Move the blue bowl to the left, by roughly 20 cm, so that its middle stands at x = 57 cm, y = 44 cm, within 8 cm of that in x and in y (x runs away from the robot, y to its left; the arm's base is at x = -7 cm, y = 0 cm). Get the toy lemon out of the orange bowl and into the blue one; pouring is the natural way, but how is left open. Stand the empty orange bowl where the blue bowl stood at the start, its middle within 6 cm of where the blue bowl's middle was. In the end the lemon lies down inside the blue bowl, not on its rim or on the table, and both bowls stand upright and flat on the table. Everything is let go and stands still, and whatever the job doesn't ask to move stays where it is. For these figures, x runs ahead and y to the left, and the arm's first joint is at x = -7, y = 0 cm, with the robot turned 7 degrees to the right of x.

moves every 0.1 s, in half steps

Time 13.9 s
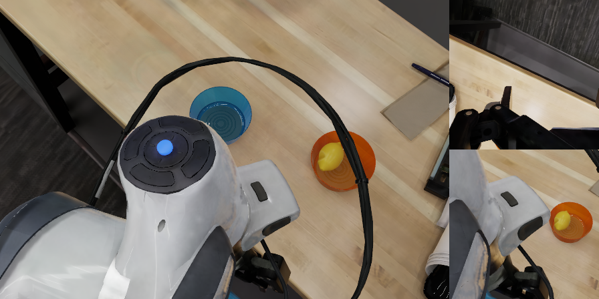C567 R506678284514599493408516536089e456617176

R503508517500500500494
R506518534500500500494
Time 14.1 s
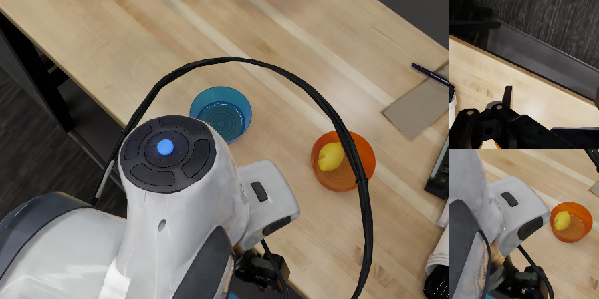C567 R506678285514599493408516536085e456617176

R512534567502502502484
R518548599503504505488
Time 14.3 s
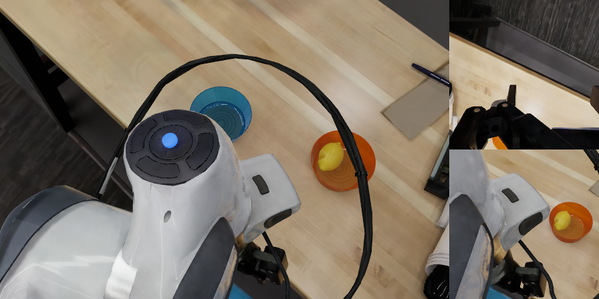C567 R507681288514599494408515535075e458615179

R524564633506508511474
R528574656509510518483
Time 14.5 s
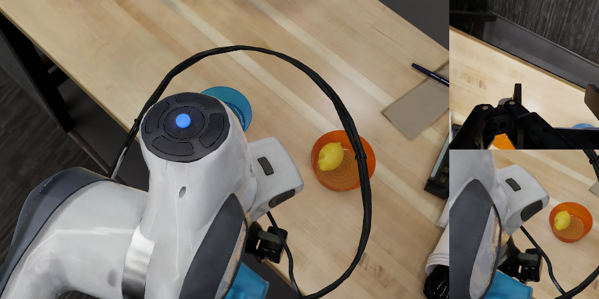C567 R508685296512599495408513536066e462613186

R531582673511514527467
R531584679513516531477
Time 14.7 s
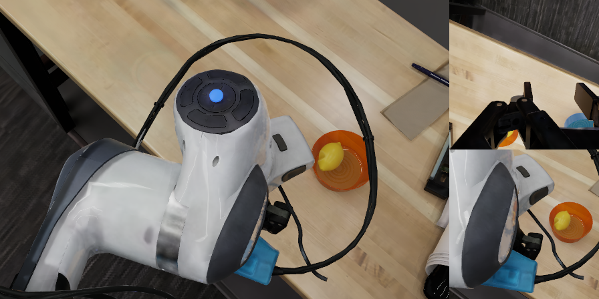C567 R510691308506600498408506538047e467610196

R533584683514518533478
R533584683514518533487
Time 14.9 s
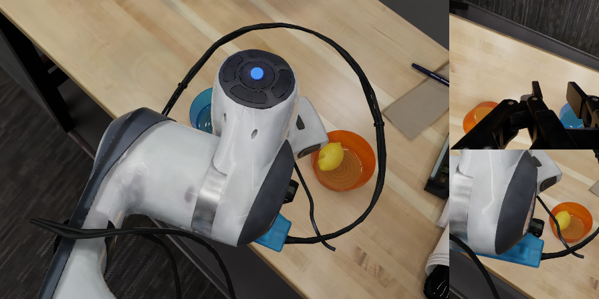C567 R512698320499600502409498542032e474608207

R531584683514518533495
R531586683514518531500
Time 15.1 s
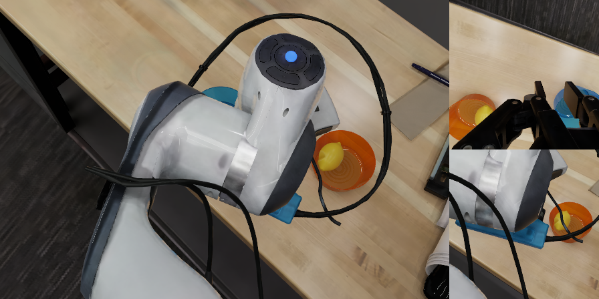C567 R514705332491599506411489544030e482609218

R528592676513516529500
R525600670512516525500
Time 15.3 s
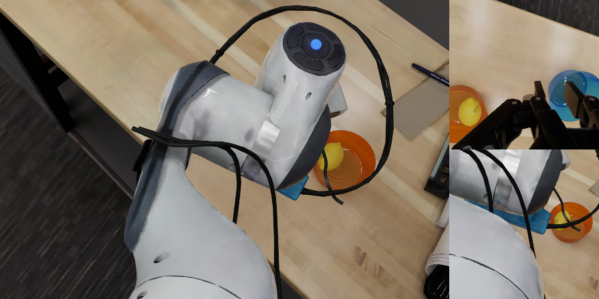C567 R516712343485598509413482547030e489612228

R516602643508512520500
R508600622505510515500
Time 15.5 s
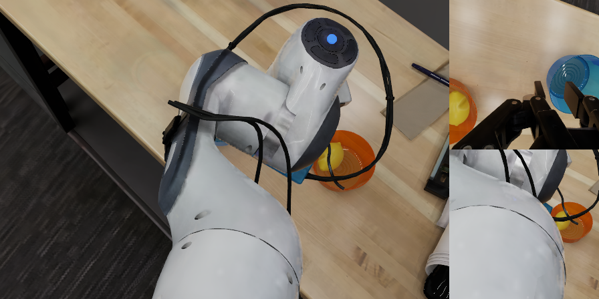C567 R518720353481598511415478548030e494616237

R496582589504508509500
R488562563503506507500
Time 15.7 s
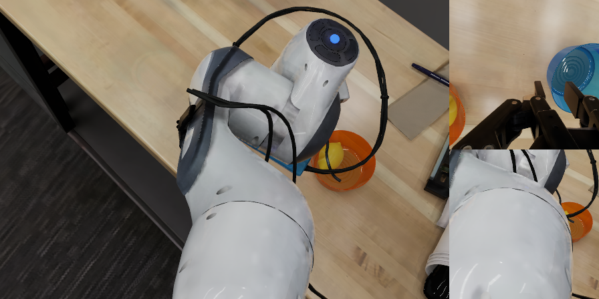C567 R518727358479597512416476549030e498620244

R488532541504504503500
R493508525
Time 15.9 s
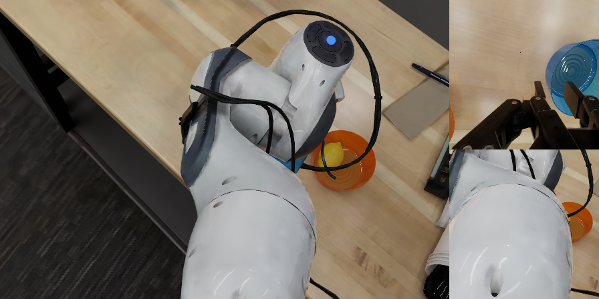C567 R517731361478597512416475549030e499622246

R497496516
R500492512
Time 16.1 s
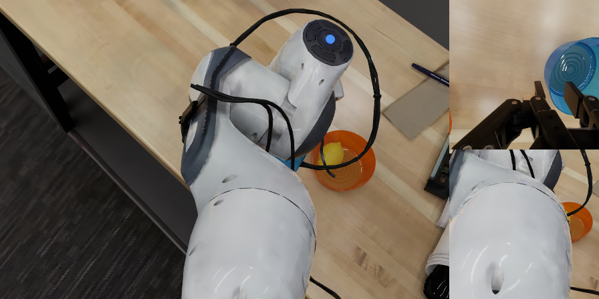C567 R517730361478597512416475548030e500622247

R500494510
R499496508
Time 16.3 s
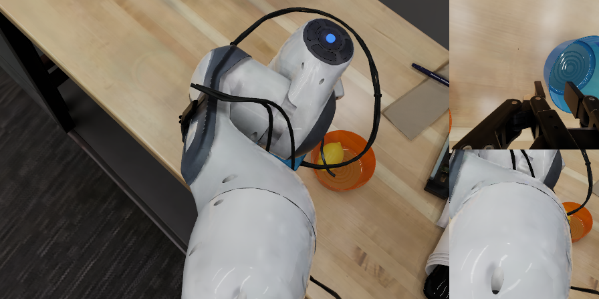C567 R517730362478597513417475549030e500622247

R499498506
R497498504
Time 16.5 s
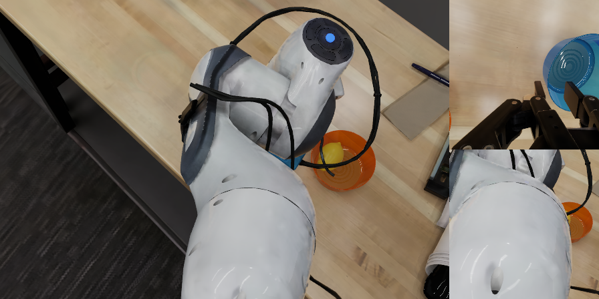C567 R517730362478597513417474549030e499622247

hold
hold
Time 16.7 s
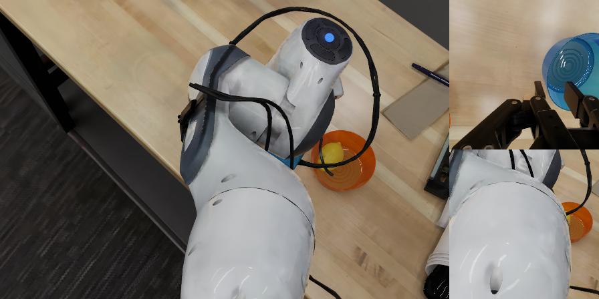C567 R517730362478597513417474550030e499622247

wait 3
R499516504
R496532509
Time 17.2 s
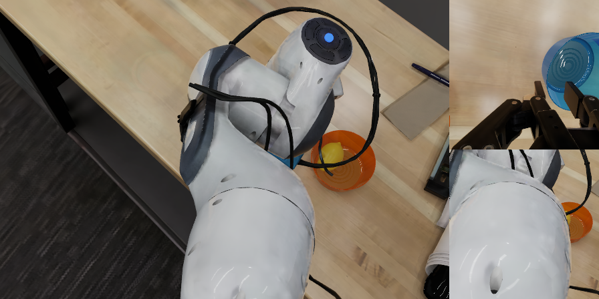C567 R516730363478597514417474550030e500623247

R491560515
R487582516498502502500
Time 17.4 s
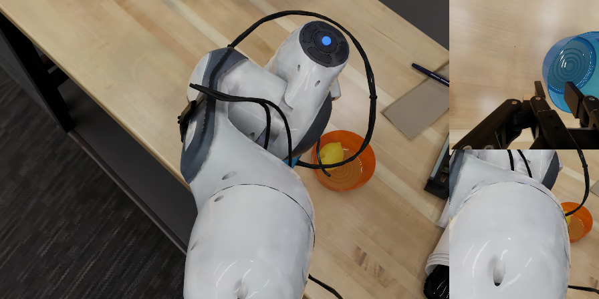C567 R516733364478597514417474550030e500624249

R485586515
R486584512
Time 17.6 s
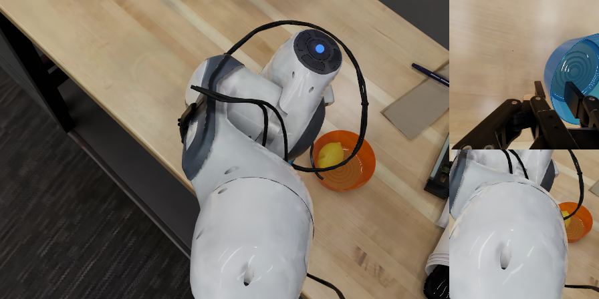C567 R514740365477596513418473551030e501626251

R492562509
R497542507
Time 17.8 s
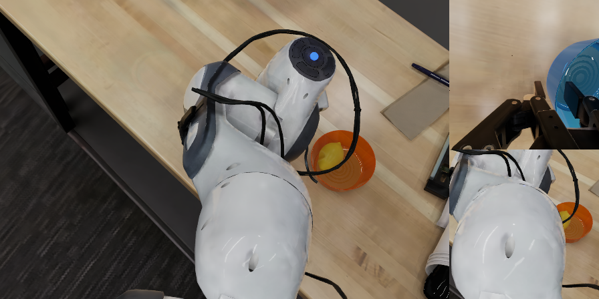C567 R513745365477596513418473551030e502628254

R501520504500498498470
R504508503500498498470
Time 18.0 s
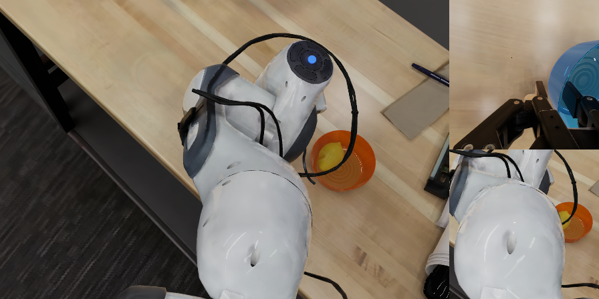C567 R513747366477596513418473551023e502629254

R506502501501498496473
R506500501500498498482
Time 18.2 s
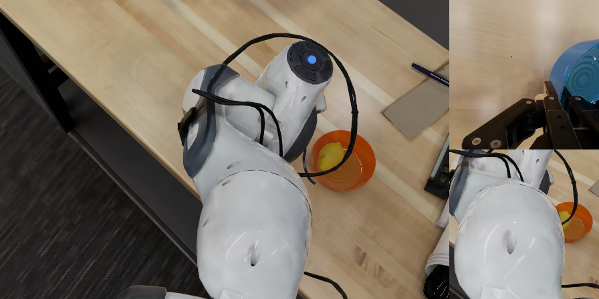C567 R513747366477596514418473551006e502629255

R504502499498498498491
R504502499
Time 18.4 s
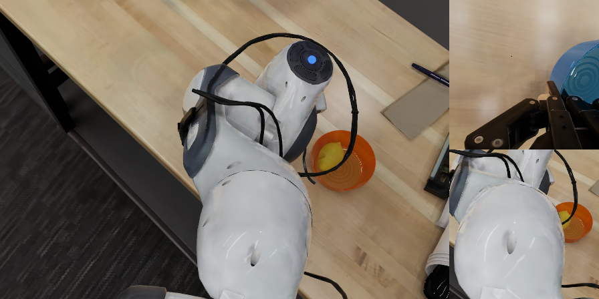C567 R513747366477596514418473551004e502629255

R504502499
R504502499
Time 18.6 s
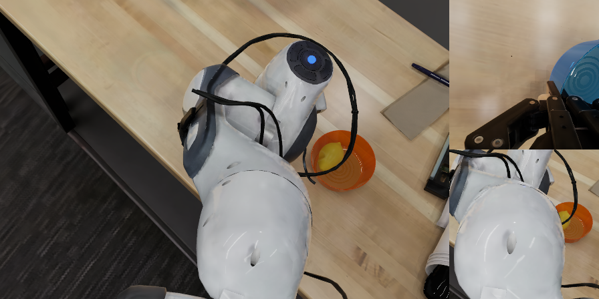C567 R513747366477596514418473551004e502629255

R504502499
hold
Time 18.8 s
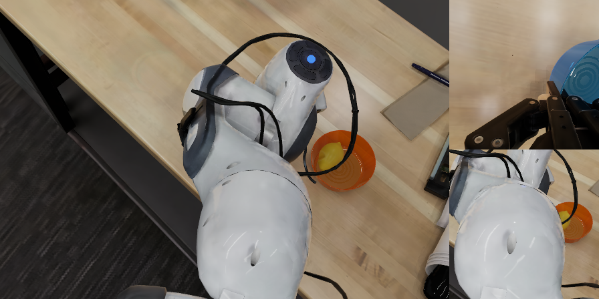C567 R513747366477596514418474550004e502629255

hold
hold
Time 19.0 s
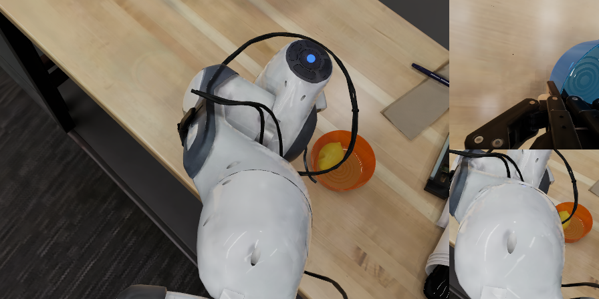C567 R513747366478597514418474550004e502629255

R500488498
R501476496
R499452496
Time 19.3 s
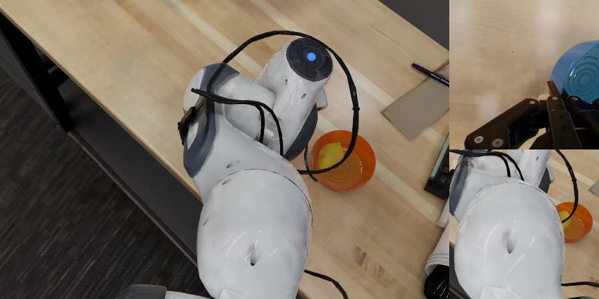C567 R513746367478597514418474550004e502629255

R499430494
R498424489
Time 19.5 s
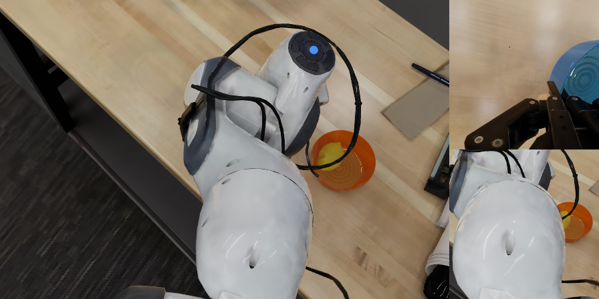C567 R514742367477596514418474550004e502628254

R496426487
R497446483
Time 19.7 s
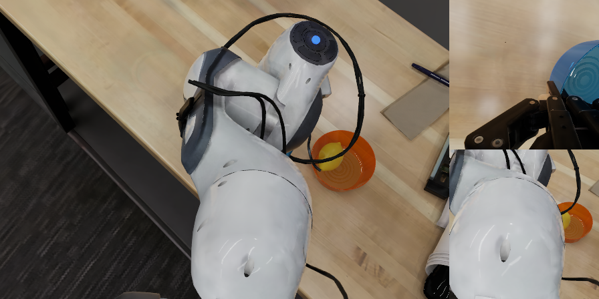C567 R514737368478596514417474550004e501627253

R497468483
R497484483
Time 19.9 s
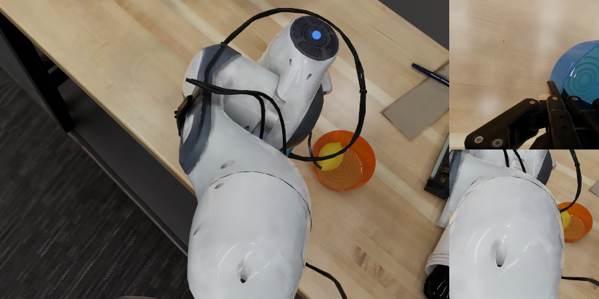C567 R514735368478597514417474550004e501626252

R497490483
R497492483
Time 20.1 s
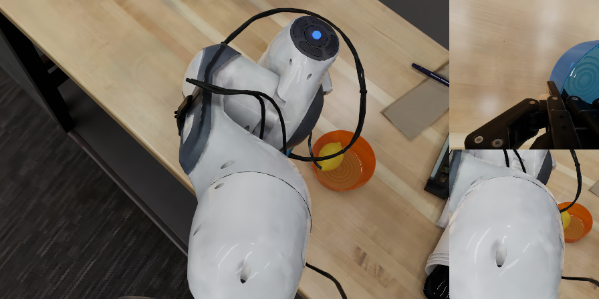C567 R514736368478597514417474550004e501626252

R497490483
R497490485
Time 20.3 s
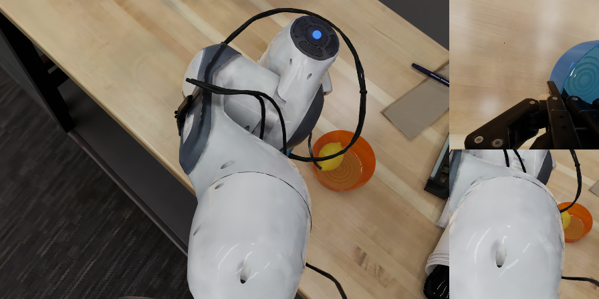C567 R513735367478597513418474550004e501626252

R498490487
R498494489
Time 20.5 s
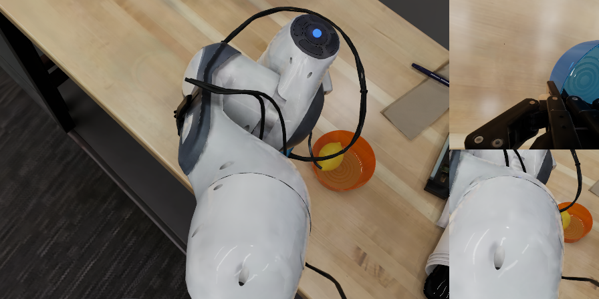C567 R513734367478597513418474550004e500626251

R498498489
R500502492
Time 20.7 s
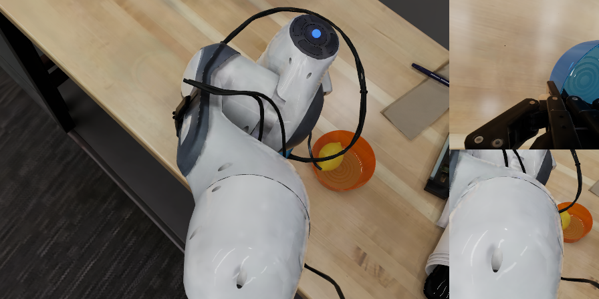C567 R513734366478597513417475550004e500625251

R501502496
hold
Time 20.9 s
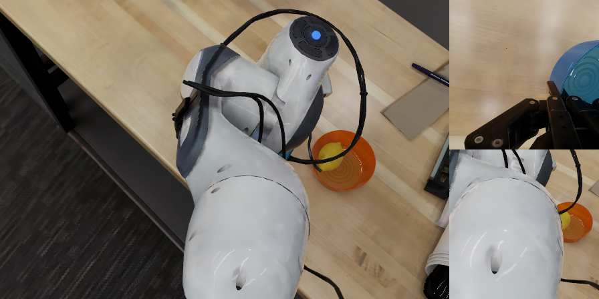C567 R513734365478597512418475551004e500625250

hold
R499500504
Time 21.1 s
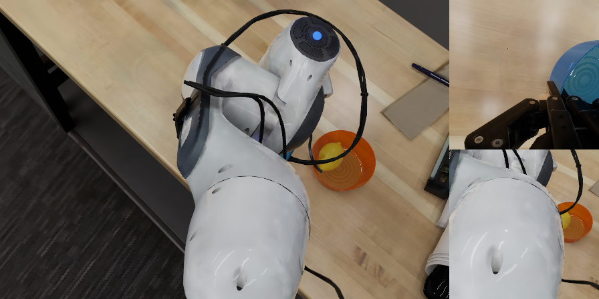C567 R513734365478597512418475551004e500625250

R499500506
R497500506
R497500506
R497500506
R497500506
R499500504
R499500504
R499500504
R501500504
R501500504
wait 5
R486500512
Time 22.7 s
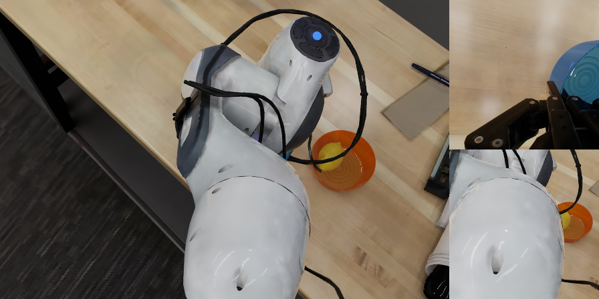C567 R513734366478597513418474551004e500625250

R473500523
R447498545502498500497
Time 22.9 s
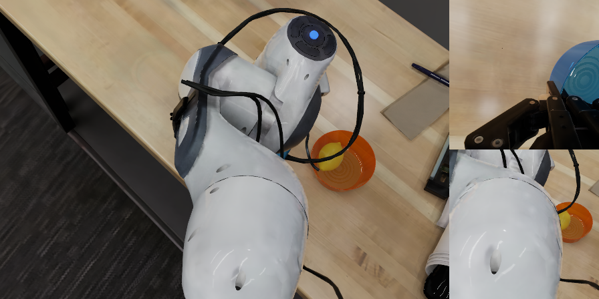C567 R511734366477596513417474550004e500625251

R427498564500496498497
R402500589500494498497
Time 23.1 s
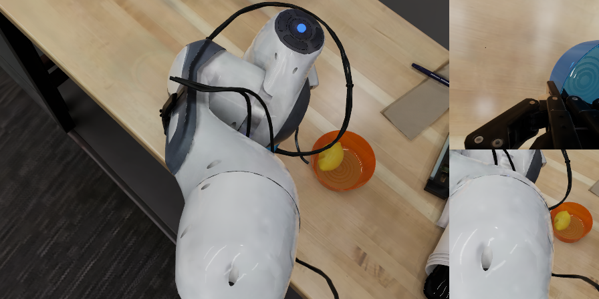C567 R505732370476596514417473548004e499626252

R386502607500490498497
R383516612499490496497
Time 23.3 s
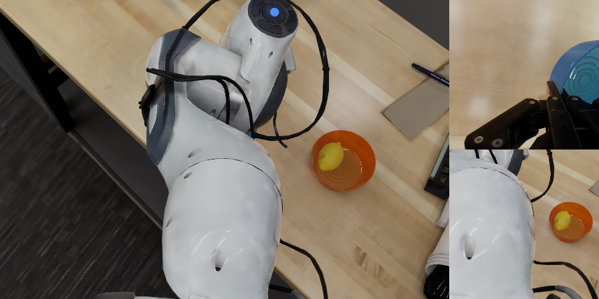C567 R496731377476596515416471545004e497628256

R385528615497490495497
R413558594494494497497
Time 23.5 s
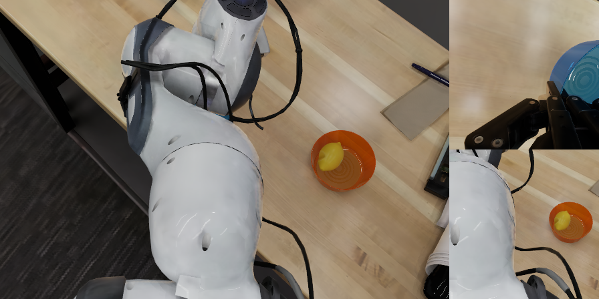C567 R486732384475596516414471543004e495632261

R440580572493496497497
R475586546493500497497
